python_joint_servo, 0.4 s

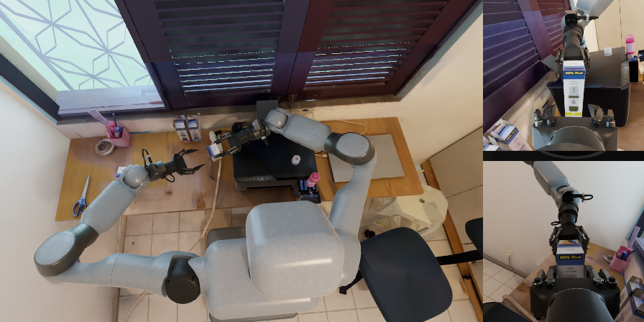R joints 38 65 -96 72 82 28 -54, 488 137 256, -25 90 -35, 91 34 24, 49. L joints 112 13 -57 -104 -60 -17 31, 476 200 231, 42 -82 -39, -90 -35 -25, 69. Camera 4 51 1284, 39 -3 -92, -8 -100 0
right.servo_j([0.670, 1.127, -1.683, 1.258, 1.428, 0.492, -0.947])
right.gripper.move(0.049)
left.servo_j([1.961, 0.232, -0.997, -1.819, -1.049, -0.290, 0.541])
left.gripper.move(0.069)

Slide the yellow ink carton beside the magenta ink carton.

right.servo_j([0.669, 1.127, -1.682, 1.258, 1.427, 0.492, -0.947])
right.gripper.move(0.045)
left.servo_j([2.071, 0.390, -1.032, -1.831, -1.095, -0.307, 0.383])
left.gripper.move(0.065)
